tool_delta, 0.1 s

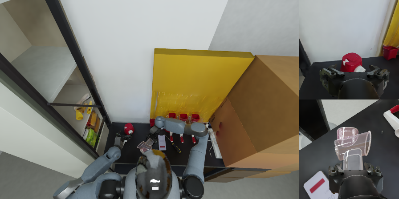R 35 1243 465, -29 90 -32, -75 -1 66, 74. L -197 1159 550, 15 50 86, 98 0 -17, 103. Camera 1275, 2 77 64, 100 -3 0

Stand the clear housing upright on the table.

R498500500500501501499 L500500500500500500499
